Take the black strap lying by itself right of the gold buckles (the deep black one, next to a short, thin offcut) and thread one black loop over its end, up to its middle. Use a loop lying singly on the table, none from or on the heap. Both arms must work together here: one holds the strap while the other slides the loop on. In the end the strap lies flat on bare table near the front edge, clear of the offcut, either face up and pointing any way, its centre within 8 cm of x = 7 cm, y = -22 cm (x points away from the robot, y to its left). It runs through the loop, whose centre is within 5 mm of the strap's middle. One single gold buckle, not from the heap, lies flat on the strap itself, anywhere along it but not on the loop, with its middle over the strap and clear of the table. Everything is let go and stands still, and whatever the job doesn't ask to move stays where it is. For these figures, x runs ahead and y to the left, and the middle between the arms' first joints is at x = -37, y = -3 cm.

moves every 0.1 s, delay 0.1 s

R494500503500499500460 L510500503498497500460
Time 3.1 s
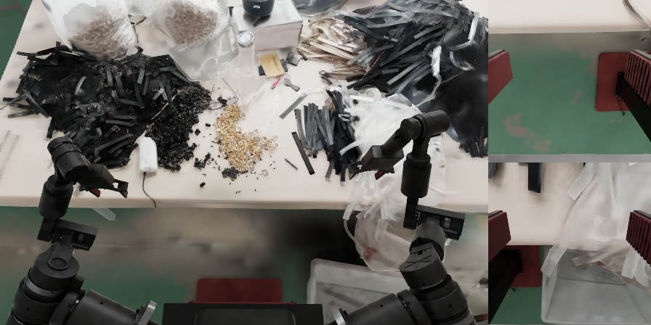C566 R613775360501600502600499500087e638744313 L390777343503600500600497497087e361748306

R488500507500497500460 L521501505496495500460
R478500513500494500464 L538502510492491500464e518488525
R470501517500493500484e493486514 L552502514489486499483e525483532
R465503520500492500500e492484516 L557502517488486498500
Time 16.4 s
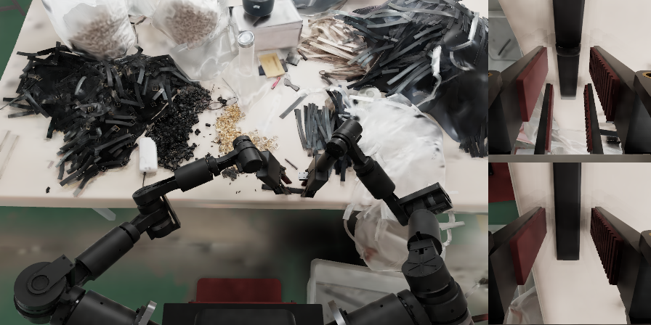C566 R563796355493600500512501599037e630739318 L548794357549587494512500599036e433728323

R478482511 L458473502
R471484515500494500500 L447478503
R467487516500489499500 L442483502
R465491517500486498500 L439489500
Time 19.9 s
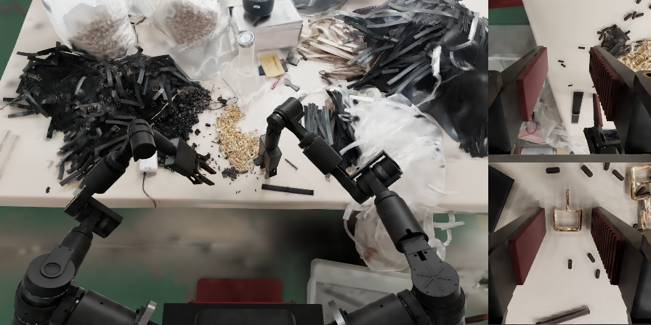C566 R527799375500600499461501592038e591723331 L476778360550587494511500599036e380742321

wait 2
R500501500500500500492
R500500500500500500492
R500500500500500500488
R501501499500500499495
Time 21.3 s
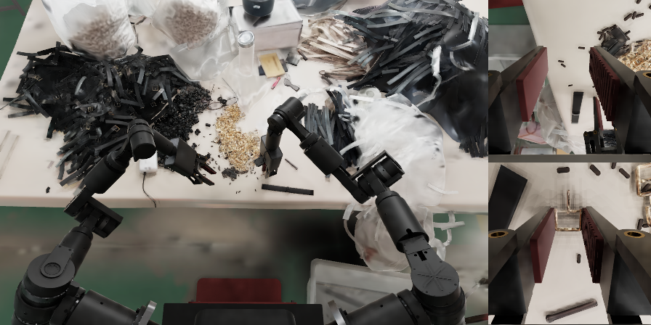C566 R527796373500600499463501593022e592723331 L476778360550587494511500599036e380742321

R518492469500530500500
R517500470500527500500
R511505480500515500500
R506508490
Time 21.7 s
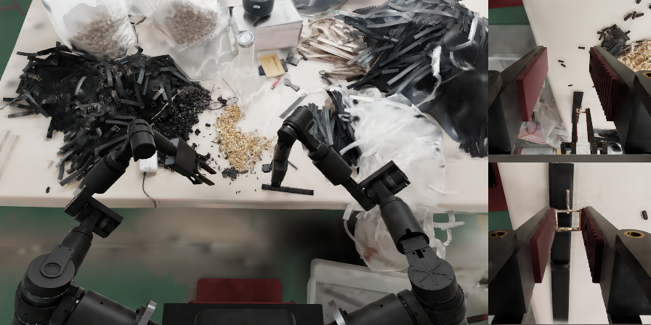C566 R534792360500600498510502600022e599731328 L476778360550587494511500599036e380742321

R502505497
R500502500
R500500500
hold
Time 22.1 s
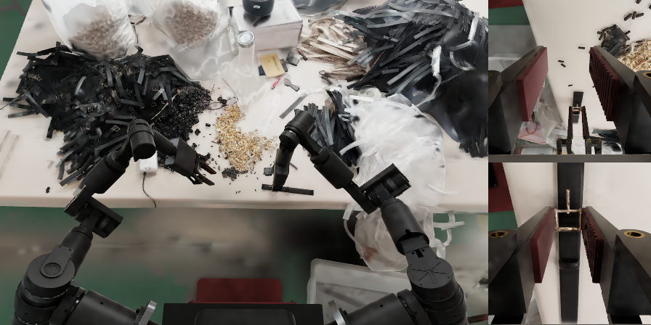C566 R535794358500600498512502599022e601734326 L476778360550587494511500599036e380742321

hold
R500501501
R500502501
R500504501
R500506501
R500507500
R500506500
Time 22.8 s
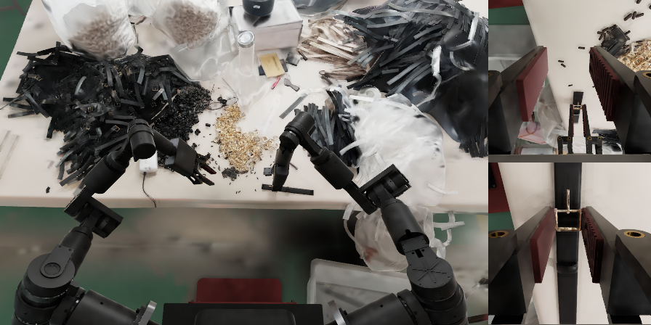C566 R535796359500600499512501599022e601734326 L476778360550587494511500599036e380742321

R500504500
R500503500
hold
hold
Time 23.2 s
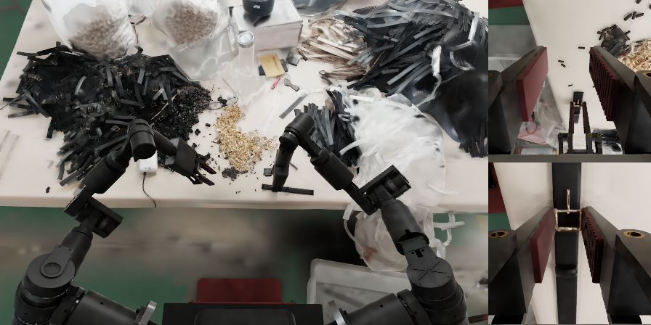C566 R536797359500600499512501599022e601735325 L476778360550587494511500599036e380742321

hold
hold
R500500500500500500514
R500500500500500500506
R500500500500500500513
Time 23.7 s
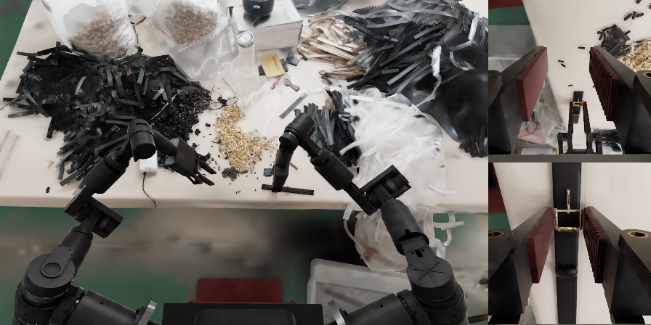C566 R536797359500600499512501599024e601735325 L476778360550587494511500599036e380742321

R500500500500500500508
R502491500500500500507
R504482500
R519471499
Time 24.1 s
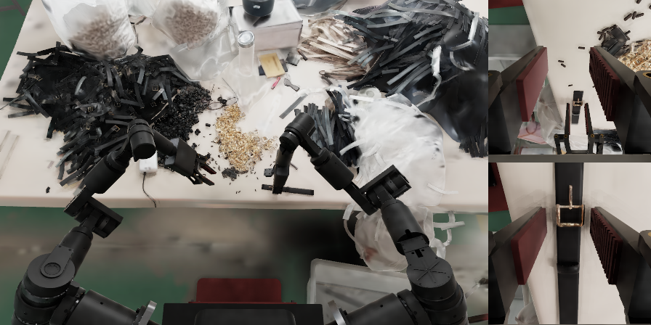C566 R536796358500600498512502599036e602734326 L476778360550587494511500599036e380742321

R532464498
R543468498
R549473498
R545480498
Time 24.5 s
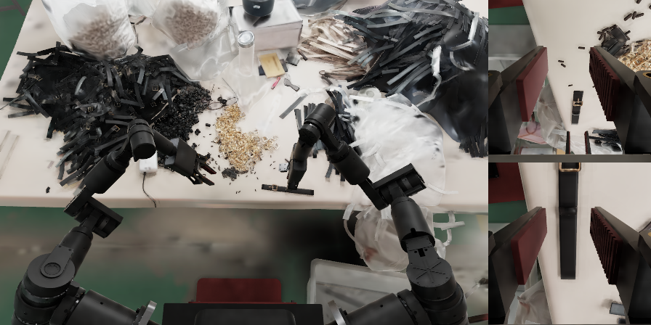C566 R550782357500600498511502599036e611731328 L476778360550587494511500599036e380742321

R540485498
R528491499
R518495500
R509498499
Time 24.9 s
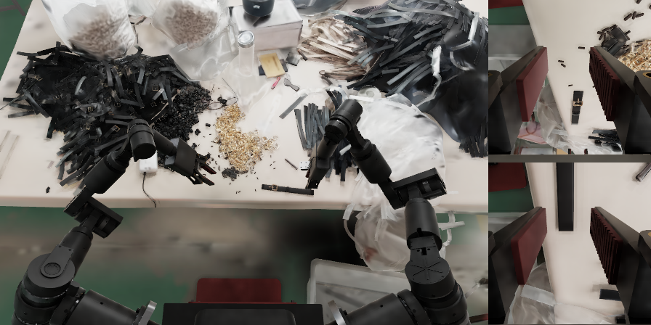C566 R564777356500600499512501599036e622730327 L476778360550587494511500599036e380742321

R503500500
hold
hold
hold
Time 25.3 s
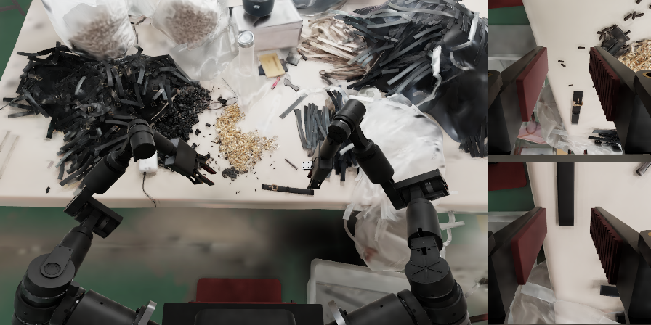C566 R565776356500600499512501599036e624730327 L476778360550587494511500599036e380742321

hold
hold
hold
hold
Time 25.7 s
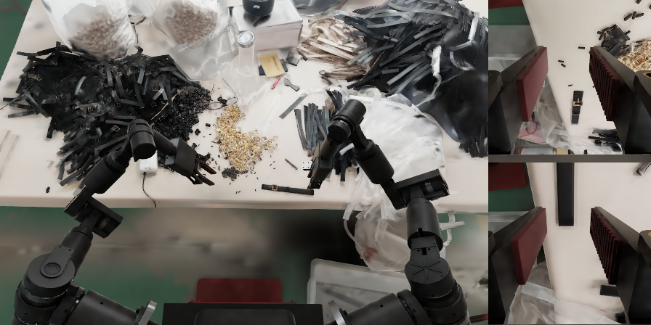C566 R566776356500600499512501599036e624730327 L476778360550587494511500599036e380742321

hold
hold
hold
hold
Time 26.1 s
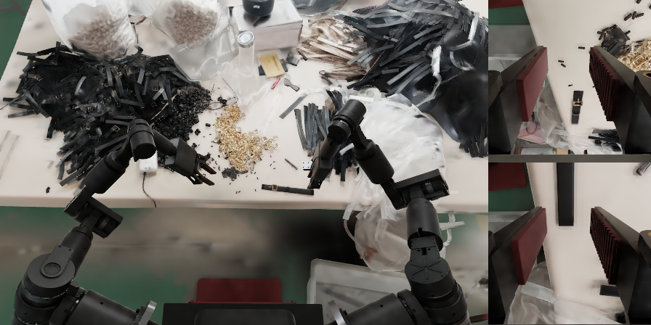C566 R566776356500600499512501599036e624730327 L476778360550587494511500599036e380742321

hold
hold
hold
hold
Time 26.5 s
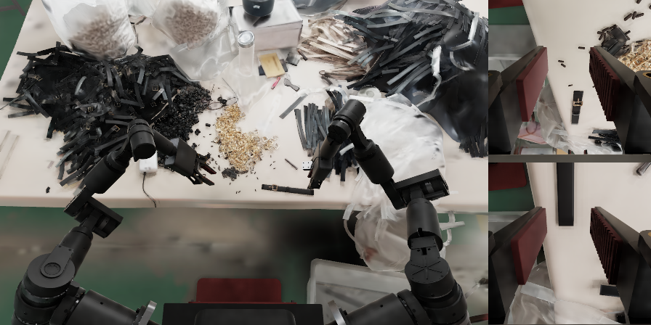C566 R566776356500600499512501599036e624730327 L476778360550587494511500599036e380742321

done
